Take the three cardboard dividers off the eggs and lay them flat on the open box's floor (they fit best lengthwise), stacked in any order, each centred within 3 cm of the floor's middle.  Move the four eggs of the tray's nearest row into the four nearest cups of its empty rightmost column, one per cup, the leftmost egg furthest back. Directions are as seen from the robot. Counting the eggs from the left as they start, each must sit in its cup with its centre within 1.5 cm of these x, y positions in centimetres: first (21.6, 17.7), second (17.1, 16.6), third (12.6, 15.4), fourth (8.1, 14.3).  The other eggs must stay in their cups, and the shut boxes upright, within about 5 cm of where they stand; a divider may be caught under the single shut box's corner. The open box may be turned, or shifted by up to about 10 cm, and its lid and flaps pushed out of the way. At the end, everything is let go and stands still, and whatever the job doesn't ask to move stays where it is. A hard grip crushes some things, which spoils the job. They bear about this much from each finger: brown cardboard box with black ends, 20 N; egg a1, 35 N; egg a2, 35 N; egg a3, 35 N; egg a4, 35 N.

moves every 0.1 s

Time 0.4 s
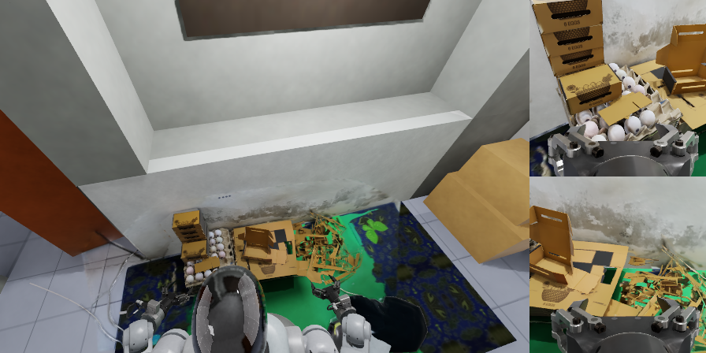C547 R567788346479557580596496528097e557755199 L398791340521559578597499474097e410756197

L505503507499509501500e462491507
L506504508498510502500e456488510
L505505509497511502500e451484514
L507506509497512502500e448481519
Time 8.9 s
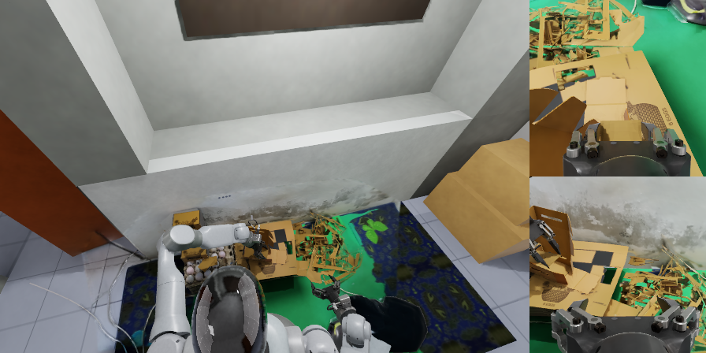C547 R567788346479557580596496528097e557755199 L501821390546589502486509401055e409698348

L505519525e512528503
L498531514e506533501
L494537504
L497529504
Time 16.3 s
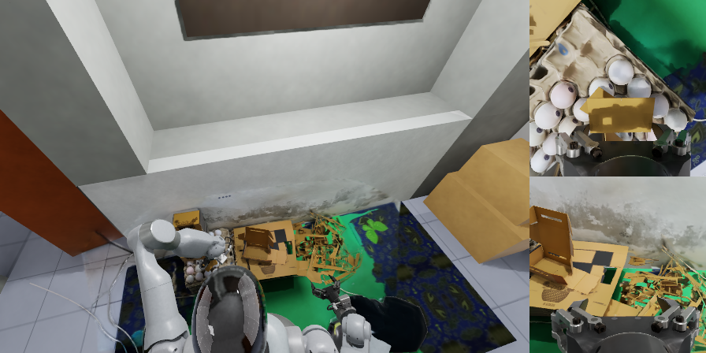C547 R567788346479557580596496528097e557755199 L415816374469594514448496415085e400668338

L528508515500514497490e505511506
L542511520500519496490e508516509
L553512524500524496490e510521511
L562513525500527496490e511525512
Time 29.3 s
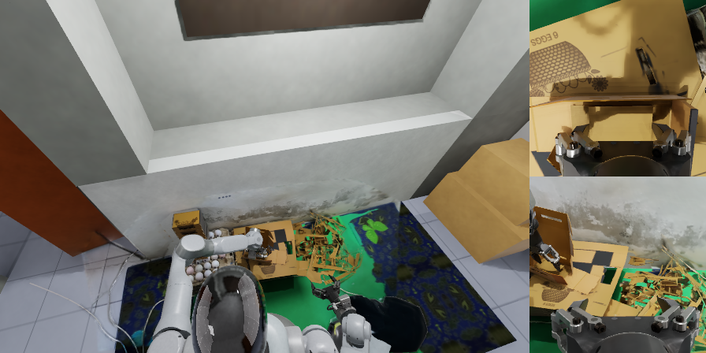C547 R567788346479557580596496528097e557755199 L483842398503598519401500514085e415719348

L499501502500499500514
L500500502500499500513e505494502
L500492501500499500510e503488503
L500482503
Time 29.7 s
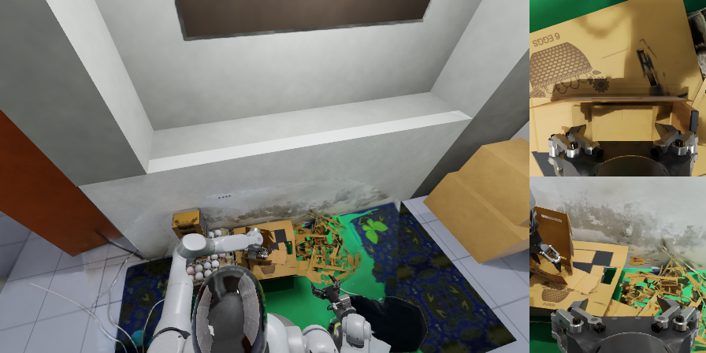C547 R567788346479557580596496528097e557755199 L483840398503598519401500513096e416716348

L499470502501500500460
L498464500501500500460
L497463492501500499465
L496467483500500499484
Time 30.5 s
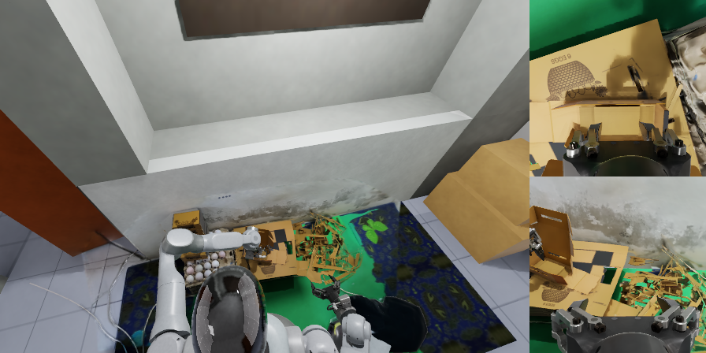C547 R567788346479557580596496528097e557755199 L480823390503598519401500514052e407705347

L500497502
L499497502
L499498502
hold
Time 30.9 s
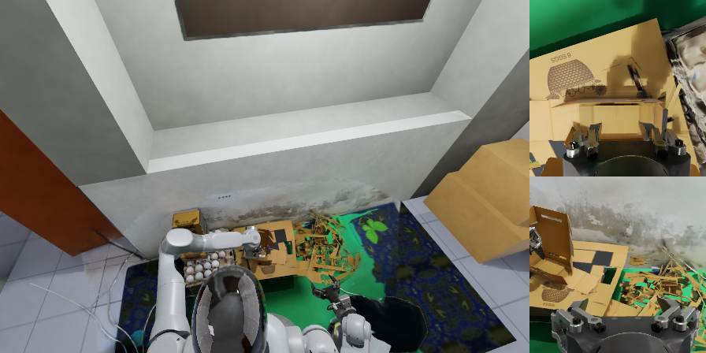C547 R567788346479557580596496528097e557755199 L480823391503598520401500513052e406704347

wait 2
L491500500499497500500e494498499
L466500497497488499500e478491494
L434500493495476499500e458483487
L411500483494467499500e443478478
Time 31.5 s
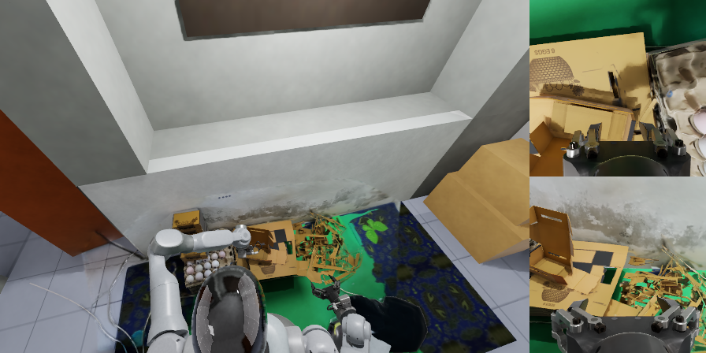C547 R567788346479557580596496528097e557755199 L467822389501599516400502494052e398701345

L404499470492463498500e437476470
L410498457491462497500e438478463
L425497454492464498500e446483462
L447498455492471498500e459489467
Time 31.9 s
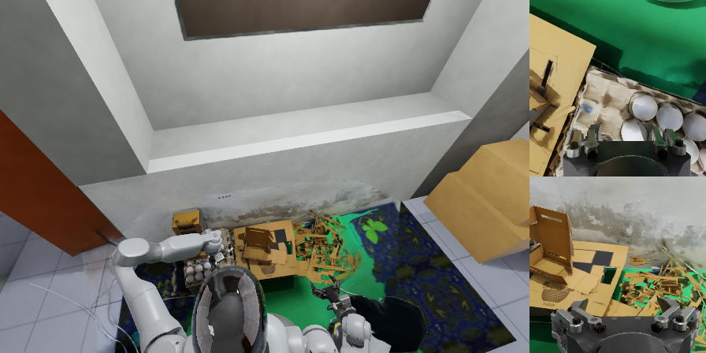C547 R567788346479557580596496528097e557755199 L432821374499600505419502442052e374692330

L471499468494483499500e476494478
L489500486498494500500e491497491
L499500496
hold
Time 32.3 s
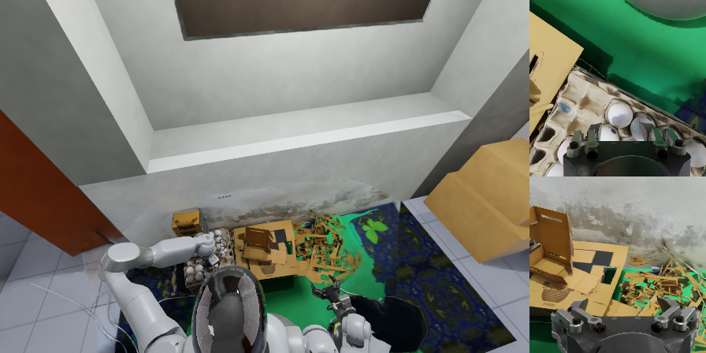C547 R567788346479557580596496528097e557755199 L425821366500600500429500430052e368691324

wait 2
L500508499
L500516499
L499520498
L498519499
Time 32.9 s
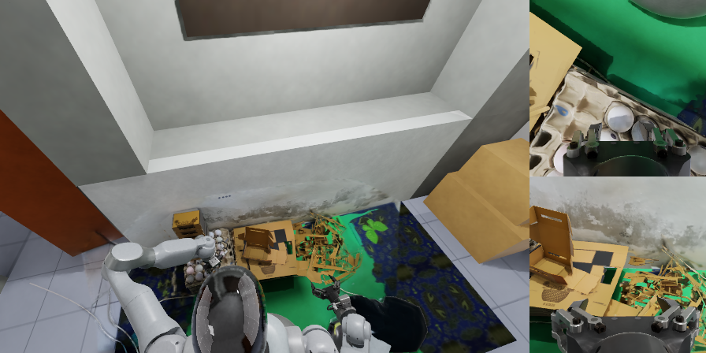C547 R567788346479557580596496528097e557755199 L425825366500600500429500430052e369693326

L499517500
L499516499
L499510499
L499505500
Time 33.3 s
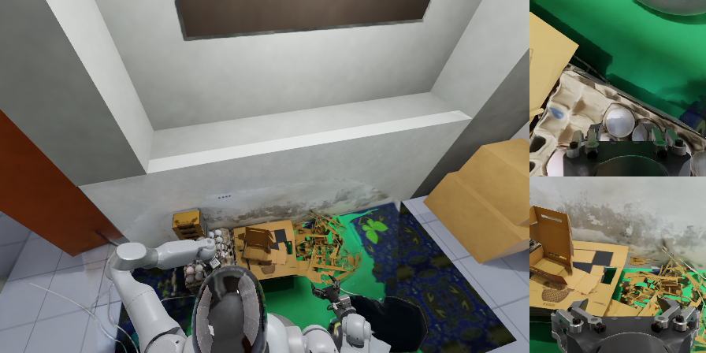C547 R567788346479557580596496528097e557755199 L425831365500600500429500430052e370696327

L500502501500500500479
L500502499500500500479
L501502499500500500485
L501502499500500500494
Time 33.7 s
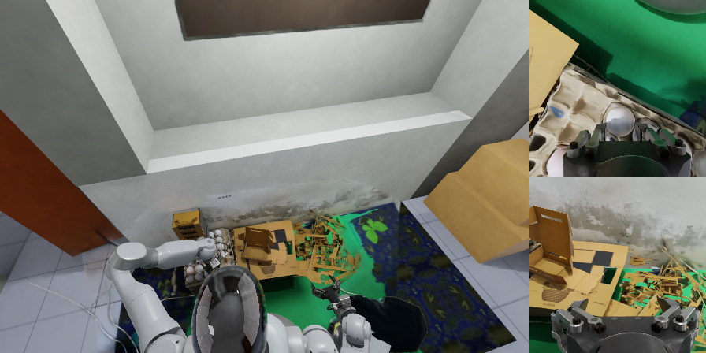C547 R567788346479557580596496528097e557755199 L425831366500600500429500430038e370695327

L500502499500500500494
L501502499500500500494
L501494499500500500490
L501487499
L500476500
L500470501
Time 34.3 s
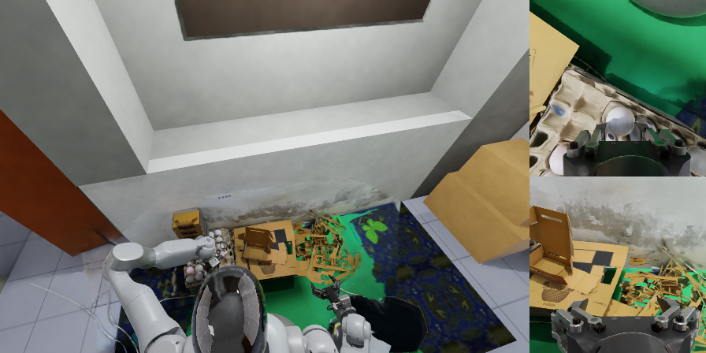C547 R567788346479557580596496528097e557755199 L424825365499600500429500430038e369693326

L502473501
L503480500
L501490500
L501496501
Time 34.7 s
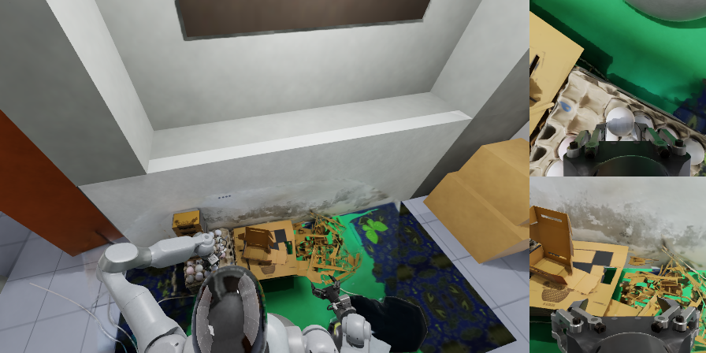C547 R567788346479557580596496528097e557755199 L425819366500600500429500430038e367689324

hold
hold
L510497502
L519496505
L530497508
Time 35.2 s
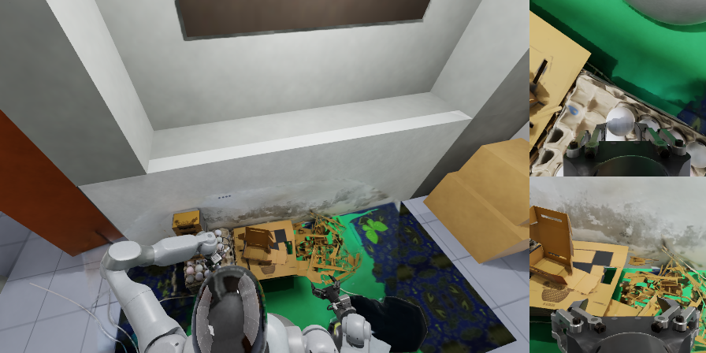C547 R567788346479557580596496528097e557755199 L430818367500600500429500430038e370689326

L533499509
L532499508
L529503509
L529508508
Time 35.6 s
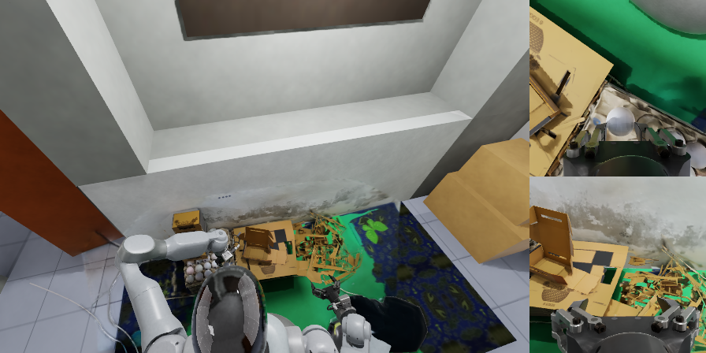C547 R567788346479557580596496528097e557755199 L443818370500600500429500430038e379691334

L519518505
L507524503
L498524501
L499521500
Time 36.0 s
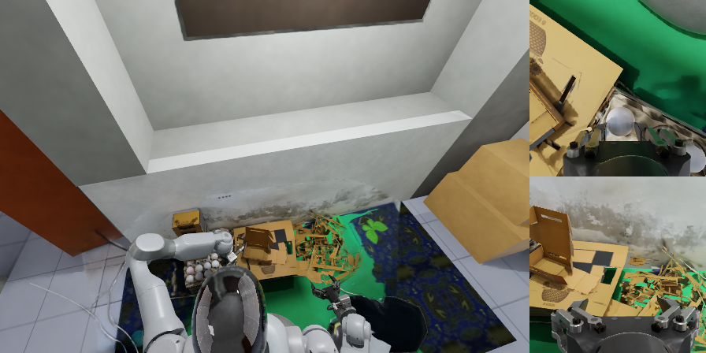C547 R567788346479557580596496528097e557755199 L446826371500600500429500430038e383696337

L499517501
L499514500
L499508500
L500504500
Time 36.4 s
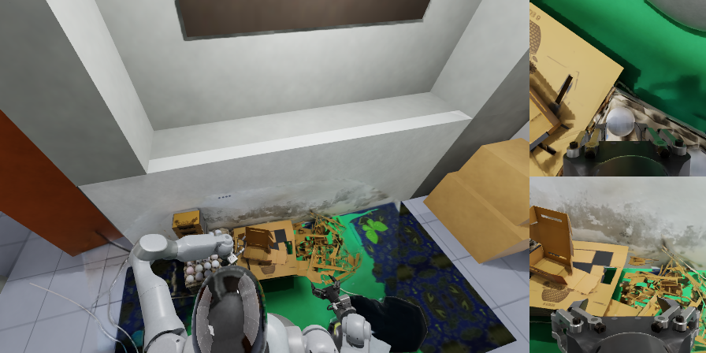C547 R567788346479557580596496528097e557755199 L446831371500600500429500430038e385699338

L500502500500500500514
L500502500500501500514
L500491500500501500512
L500480500
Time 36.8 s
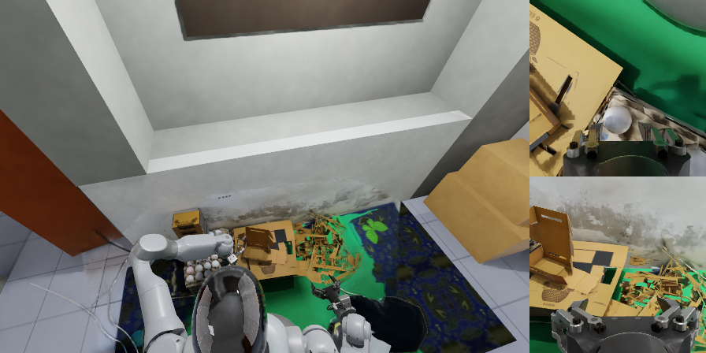C547 R567788346479557580596496528097e557755199 L446829371500600500428500430050e384698338

L500474501
L501475501
L501486499
L501495500
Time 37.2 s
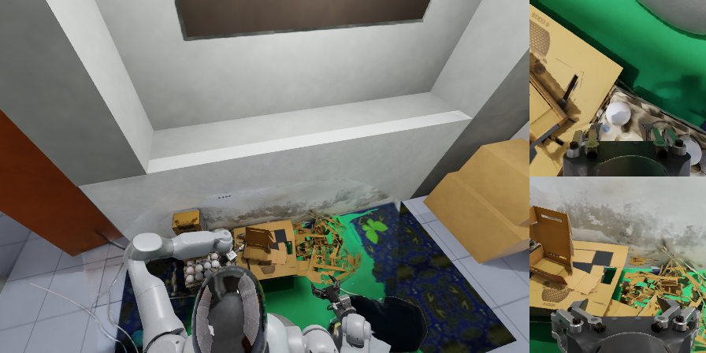C547 R567788346479557580596496528097e557755199 L446822372500600501428500430051e383694337

hold
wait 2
L475499500e486493491
L426497494501500502500e459481469
L394497481500499501500e441475448
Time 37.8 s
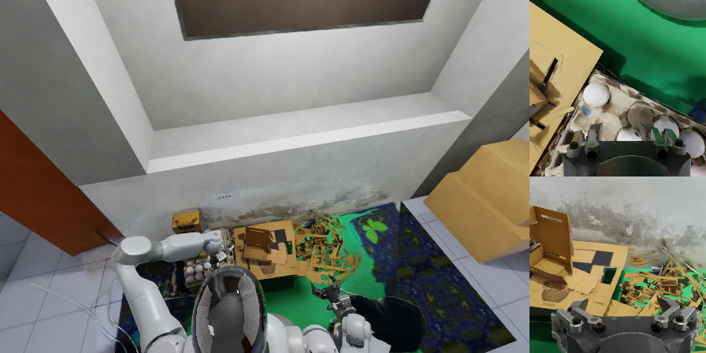C547 R567788346479557580596496528097e557755199 L427821370499600501428501431051e374690330

L419499471e452482453
L467501480e479493477
L498499493
L502499500
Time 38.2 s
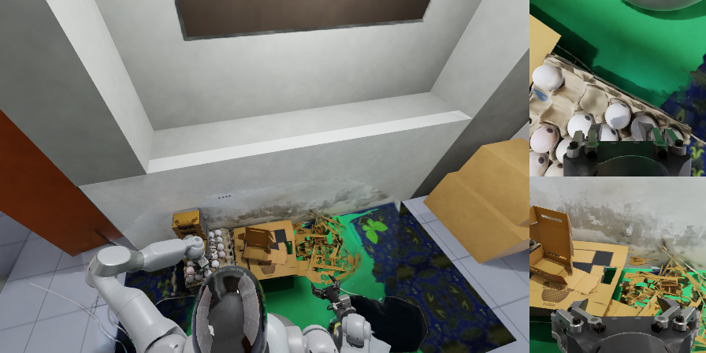C547 R567788346479557580596496528097e557755199 L413821363500600500429500430051e364686319

hold
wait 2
L501507501
L502514501
L500518499
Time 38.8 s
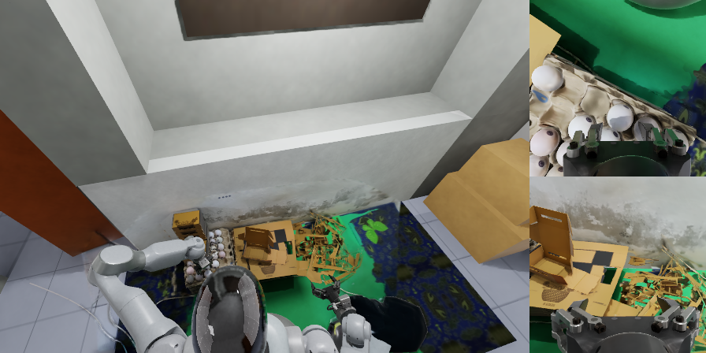C547 R567788346479557580596496528097e557755199 L414824363500600500428500430051e365687320

L499517500
L499516500
L499515499
L499510500
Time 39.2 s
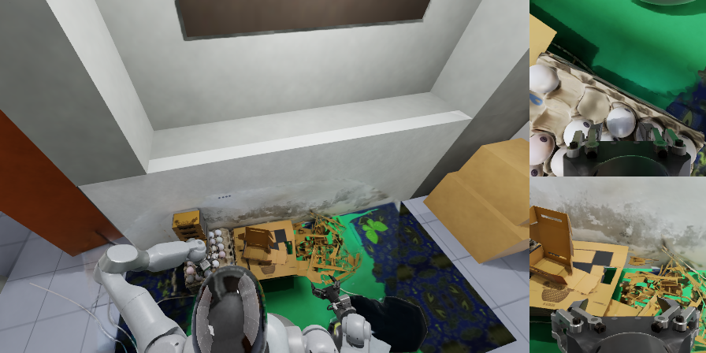C547 R567788346479557580596496528097e557755199 L414830363500600500428500430051e366690322

L499505500
L499503500500499500480
L500502499500499500480
L499501499500500500486
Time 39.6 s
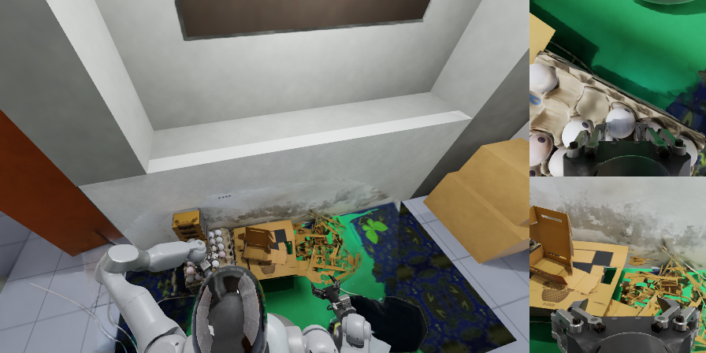C547 R567788346479557580596496528097e557755199 L414831363500600500429500430039e366691323

L500501500500500500493
L500501500500500500493
L500501500500500500493
L500494500500500500490
L500487500
L500475500
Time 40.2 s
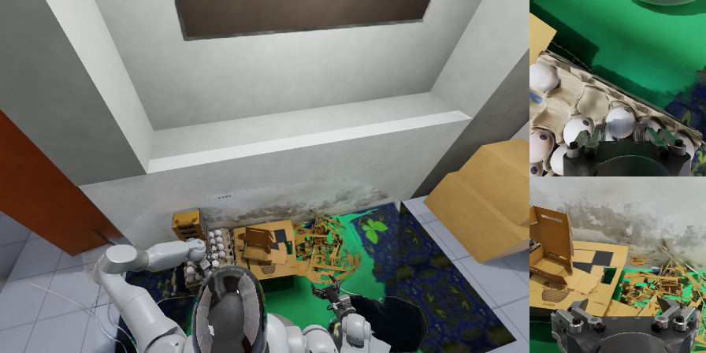C547 R567788346479557580596496528097e557755199 L413827363500600500429500430039e365689322

L500469500
L501474500
L502481500
L502490499
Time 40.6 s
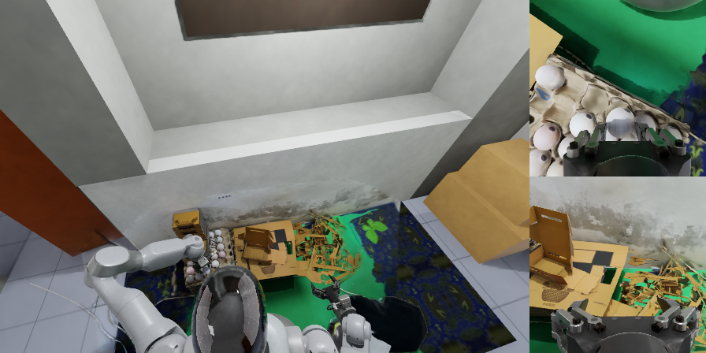C547 R567788346479557580596496528097e557755199 L413819363500600500429500430039e363685318

L501495501
hold
hold
hold
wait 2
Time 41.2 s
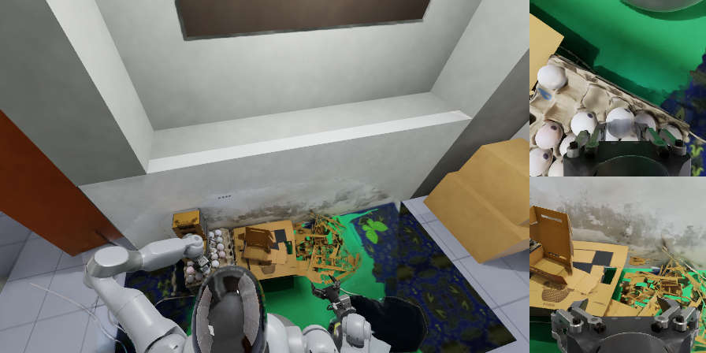C547 R567788346479557580596496528097e557755199 L413818364500600500429500430039e364685318

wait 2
L509498505
L518497509
L527497516
L529499518
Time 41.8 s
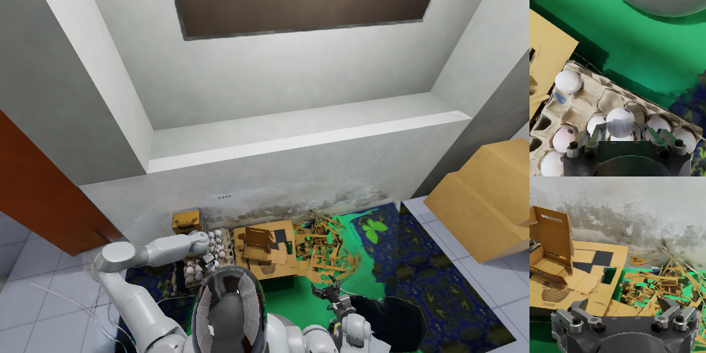C547 R567788346479557580596496528097e557755199 L422816368500600500429500430039e368684323

L529500519
L528501519
L529502520
L530503522
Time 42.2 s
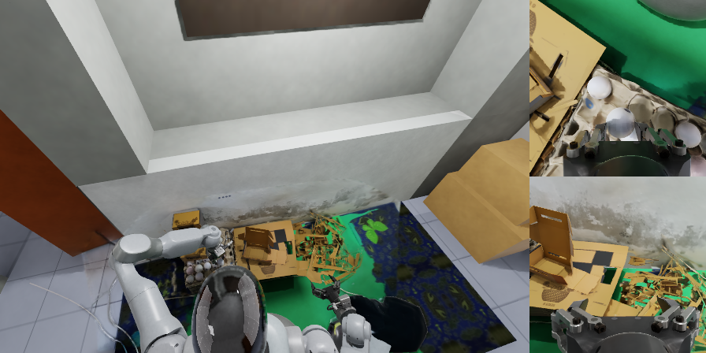C547 R567788346479557580596496528097e557755199 L432816374500600500428500430039e377686331

L518503514
L517505514
L523508517
L520506514
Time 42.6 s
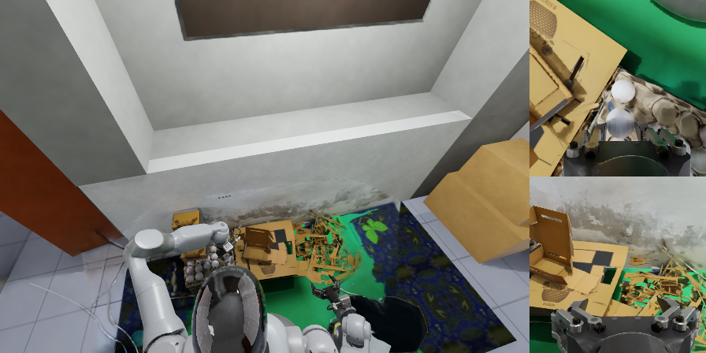C547 R567788346479557580596496528097e557755199 L441818381500600500428500430039e385688337

L506514507
L499525503
L500527500
L499523500
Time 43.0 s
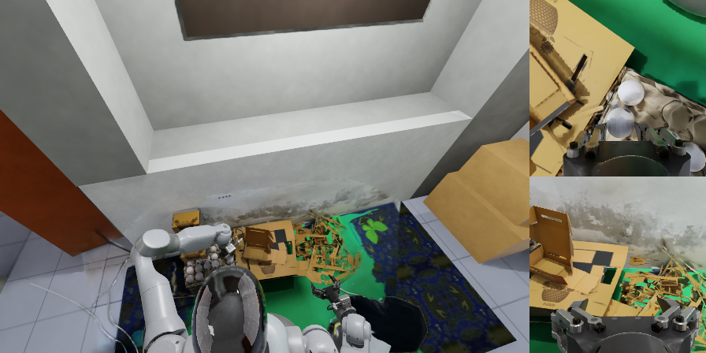C547 R567788346479557580596496528097e557755199 L443826383500600500429500430039e389694340

L499518501
L500517499
L500510500
L499506500
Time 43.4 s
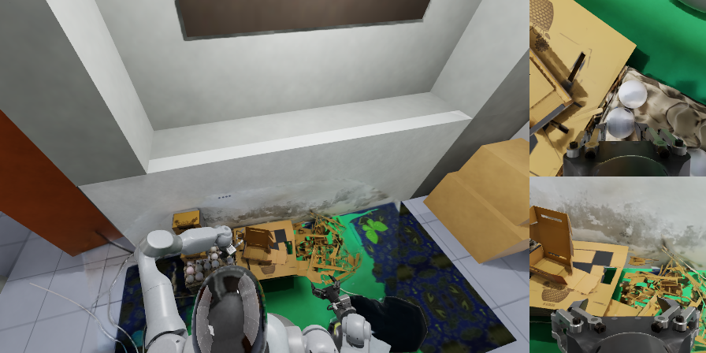C547 R567788346479557580596496528097e557755199 L443831383500600500429500430039e390697341

L499503501500500500514
L500503499500500500513
L500494499500500500511
L499486499
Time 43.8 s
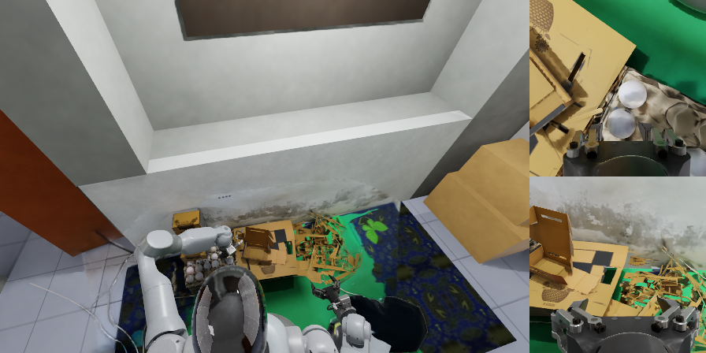C547 R567788346479557580596496528097e557755199 L443829382500600500429500430050e389696340

L496475499
L494469496
L491476493
L490486492
